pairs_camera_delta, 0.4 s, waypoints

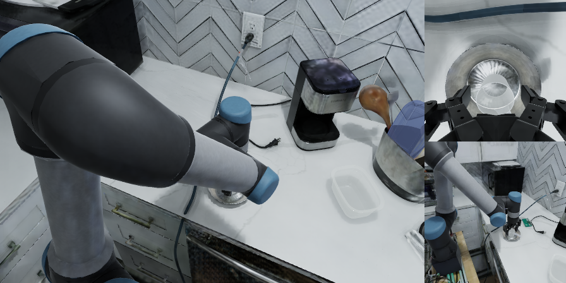R 55 119 980, 0 67 74, 26 -71 65, 70. Camera 838, 0 -68 -74

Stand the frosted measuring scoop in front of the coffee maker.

position x=-1 y=+1 z=+0 rotation rx=-0.1 ry=+0.0 rz=+0.0 grip=-40
